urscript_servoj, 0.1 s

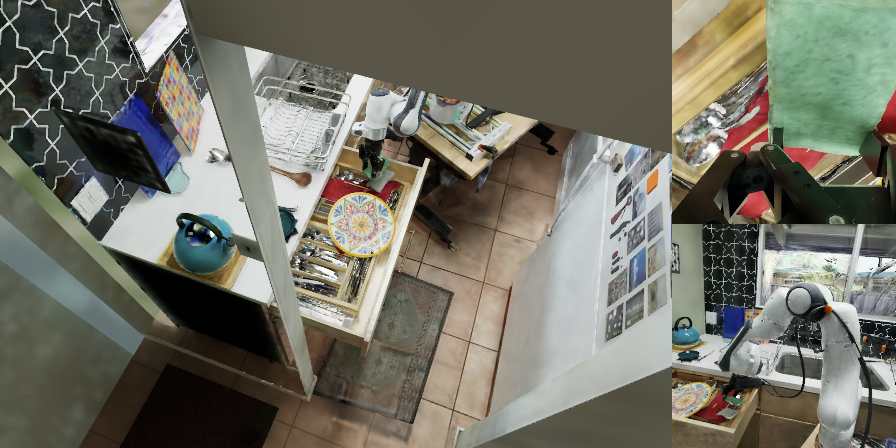R joints 6 10 1 -141 46 167 -27, 536 52 173, 29 19 -94, 14 96 23, 58. Camera 1392 833 1693, -34 -39 -86, -75 66 -1
servoj([0.1128, 0.1831, 0.0227, -2.4620, 0.8005, 2.9214, -0.4668])
rq_move(88)

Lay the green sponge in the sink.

servoj([0.1253, 0.1610, 0.0108, -2.4739, 0.7899, 2.9147, -0.4477])
rq_move(138)
